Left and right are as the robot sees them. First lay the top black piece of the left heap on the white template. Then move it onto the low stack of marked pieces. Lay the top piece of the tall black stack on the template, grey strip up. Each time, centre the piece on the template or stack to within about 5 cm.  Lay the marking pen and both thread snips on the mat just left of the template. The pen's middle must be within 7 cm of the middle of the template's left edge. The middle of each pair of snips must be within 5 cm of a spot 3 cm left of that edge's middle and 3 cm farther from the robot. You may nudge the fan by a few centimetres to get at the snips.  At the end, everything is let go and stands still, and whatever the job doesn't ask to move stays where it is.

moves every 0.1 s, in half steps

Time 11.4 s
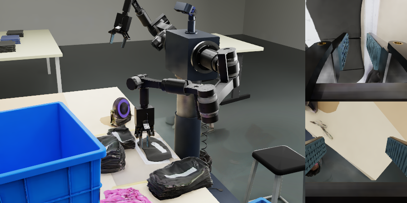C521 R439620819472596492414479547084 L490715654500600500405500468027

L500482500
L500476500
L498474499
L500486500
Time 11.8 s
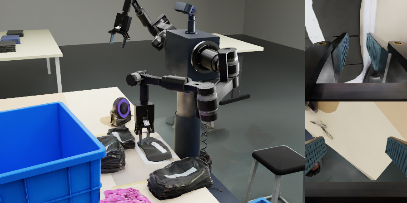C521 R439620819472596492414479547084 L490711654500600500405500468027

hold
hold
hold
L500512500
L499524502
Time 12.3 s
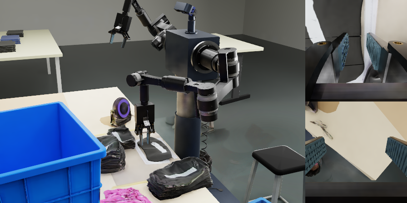C521 R439620819472596492414479547084 L491712654500600500405500468027

L499526502
L501524503
L500522500499500497500
L500520500
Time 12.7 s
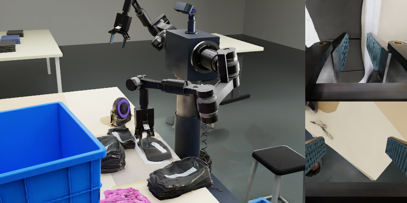C521 R439620819472596492414479547084 L490717654501600500405501467027

L499514502
L499512502
L500514500
L500514500
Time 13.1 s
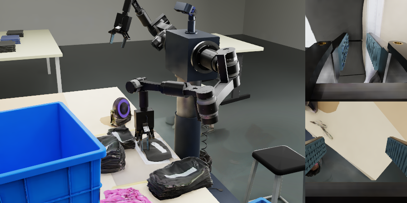C521 R439620819472596492414479547084 L491720654501600500405501467027

L500512500
L500510500
L500508500
L500506500500500500473
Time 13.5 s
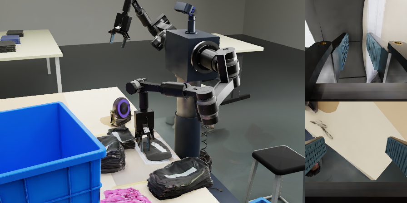C521 R439620819472596492414479547084 L491720654501600500405501468022

L500500500500500500473
L500500500500500500484
L501490496500500500492
L498494499500500500492
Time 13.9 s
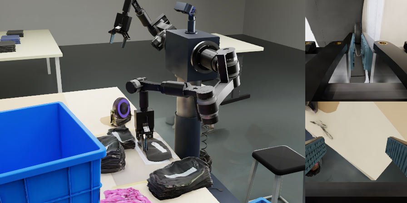C521 R439620819472596492414479547084 L491720654501600500405501467009

L500500500500500500492
hold
hold
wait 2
L493468502
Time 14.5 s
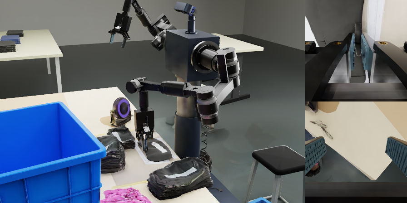C521 R439620819472596492414479547084 L491719654501600500405501467009

L482398508
L480348514501500503492
L491374512
L499444504
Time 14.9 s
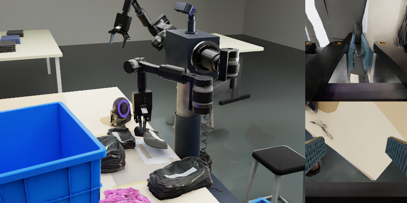C521 R439620819472596492414479547084 L488695656500600500405500468009

L499488502
hold
hold
hold
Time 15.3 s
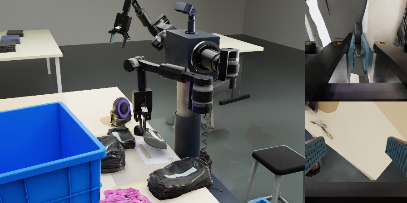C521 R439620819472596492414479547084 L488695657500600501405500468009

L496500500
L484500503
L467502509
L454502515500502500492
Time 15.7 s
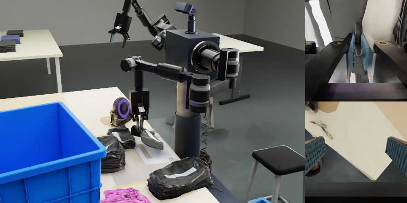C521 R439620819472596492414479547084 L485694657500600500406501467009

L443500521
L434502526500502500492
L432502534
L429502540500502500492
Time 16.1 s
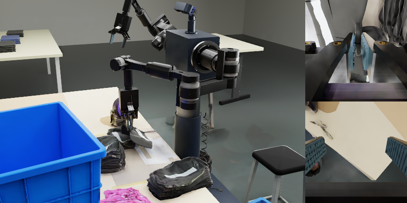C521 R439620819472596492414479547084 L471695662501600500405501468009

L432504545500504500492
L437504549
L443504549
L449504549500502500492
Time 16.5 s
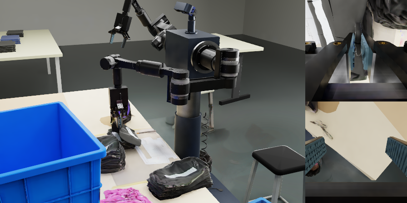C521 R439620819472596492414479547084 L456696672501600500405501470009

L456504548
L465504547500504500492
L474504541
L481502533
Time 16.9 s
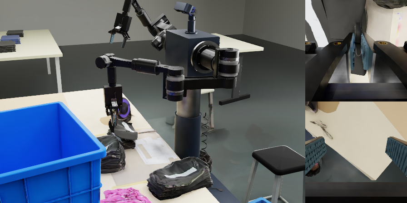C521 R439620819472596492414479547084 L449696681501600500404501472009

L488502525
L494502515
L498500506
hold
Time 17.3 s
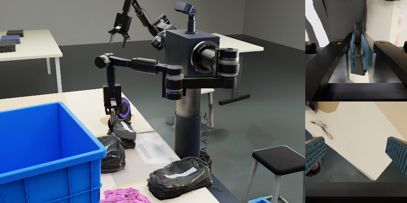C521 R439620819472596492414479547084 L448696683501600500404501472009

hold
hold
hold
L498512499
L498524499497500501492
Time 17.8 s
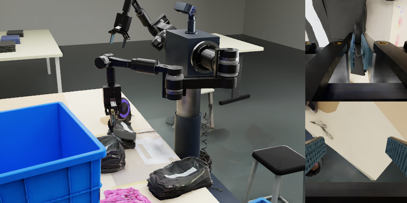C521 R439620819472596492414479547084 L447697683501600500404501472009

L498528499
L497522501
L496524499
L496526499
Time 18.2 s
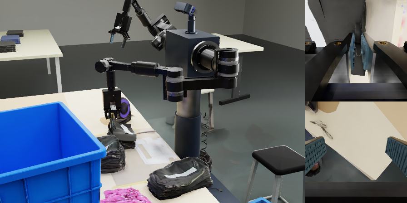C521 R439620819472596492414479547084 L447703683500600499404500472009

L496528499
L496528500
L496528500
L496520499
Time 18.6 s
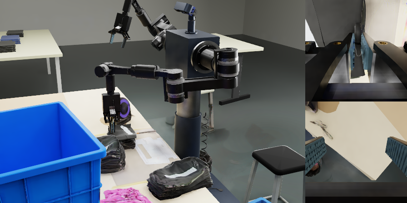C521 R439620819472596492414479547084 L446709683500600499404500472009

L496520499
L498526499
L496528499
L498522499
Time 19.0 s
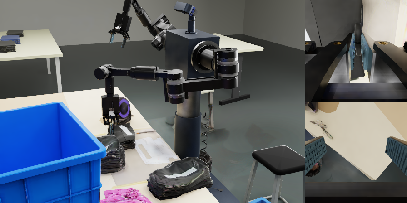C521 R439620819472596492414479547084 L445711682500600499404500473009

L500518500500500500524
L500500500500500500524
L500500500500500500522
L497516497500500500506
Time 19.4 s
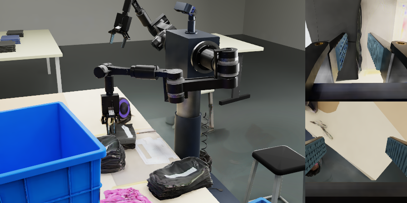C521 R439620819472596492414479547084 L444709681500600499404500473031

L498512499
hold
hold
hold
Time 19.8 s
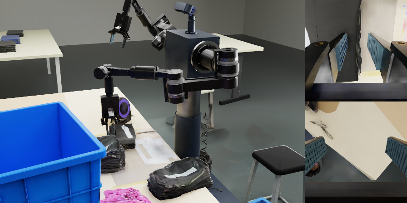C521 R439620819472596492414479547084 L444710681500600499404500473031

hold
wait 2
L504500501516498504500
L507498503531498508500
L508500497535500509500
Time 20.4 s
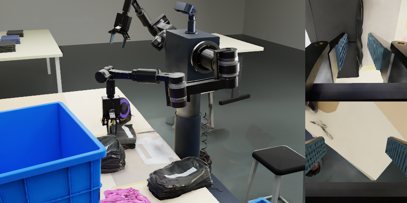C521 R439620819472596492414479547084 L445710682497599510404500473031

L509502499533500508500
L506508500519498505500
L502514501
L499512502
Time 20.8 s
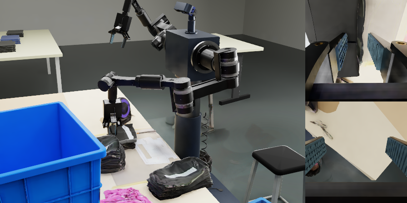C521 R439620819472596492414479547084 L445712682492597525404500472031

L501508503
L501506503500500500469
L501504503500500500469
L502502501501500498480
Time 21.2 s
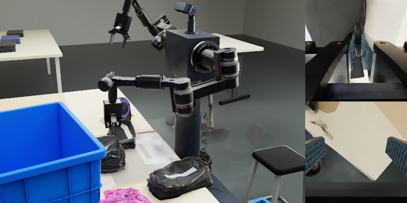C521 R439620819472596492414479547084 L446712682493597525404500473009

L500498500501498498492
L500498500500500500492
L502500501500500500492
L502488501
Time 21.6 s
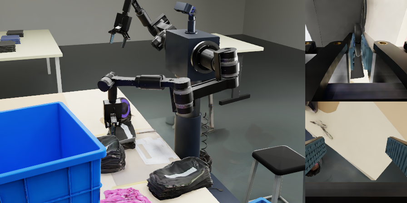C521 R439620819472596492414479547084 L446712682493597525404500472009

L504476501
L504472501
L502472501
L503472499496500500492
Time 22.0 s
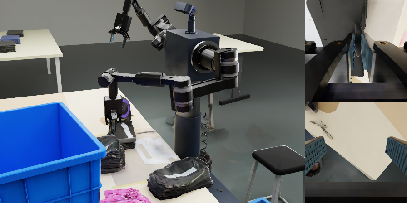C521 R439620819472596492414479547084 L447706683493597525404500472009

L504470501492500499492
L502470501491500496492
L502472501493500497492
L504472501492500499492
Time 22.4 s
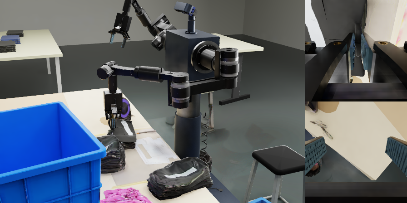C521 R439620819472596492414479547084 L447700683495598519404500472009

L501484503
L501484503494502498492
L502476501491500496492
L501470503488500498492
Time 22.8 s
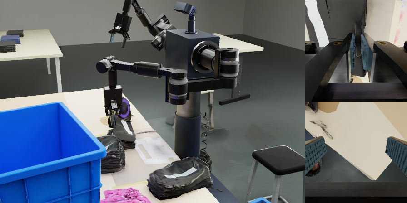C521 R439620819472596492414479547084 L448695683497599513404500472009

L503470503488500498492
L503472503489500496492
L501472503491500496492
L501472503490500498492
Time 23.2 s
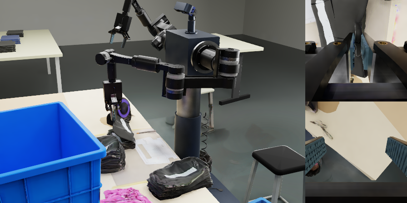C521 R439620819472596492414479547084 L448690683499600505404500472009

L504472501488500498492
L503480503493500497492
L501492503
hold
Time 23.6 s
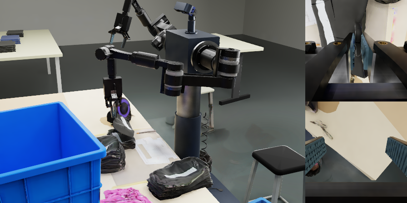C521 R439620819472596492414479547084 L449686684500600501404500472009

hold
hold
hold
hold
